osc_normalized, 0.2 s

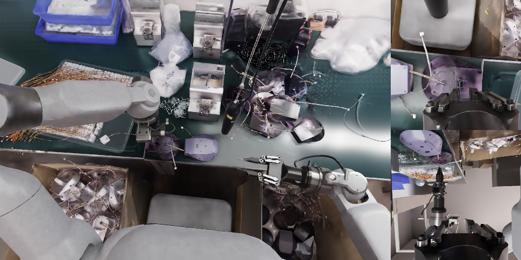R 282 -153 210, 12 99 -5, -99 12 3, 29. L 376 152 57, -8 4 -100, -14 99 5, 16. Camera 131 -29 890, 34 3 -94, 10 -99 0

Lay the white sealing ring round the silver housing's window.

[0.000, 0.000, 0.000, 0.000, 0.000, 0.000, 0.32, -0.019, -0.010, -0.036, 0.007, -0.005, -0.044, 0.72]
